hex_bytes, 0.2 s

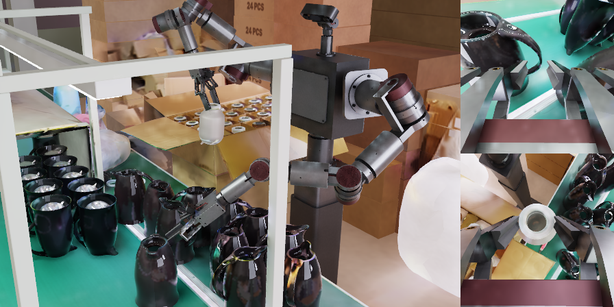R -66 515 1933, 34 93 -16, -43 0 -90, 59. L -183 792 1421, -77 63 -1, -7 -7 100, 34. Camera 936, 0 34 94, 100 0 0

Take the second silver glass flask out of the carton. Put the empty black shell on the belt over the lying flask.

800800800800800800CA17ED80591F7F58037E9AB6
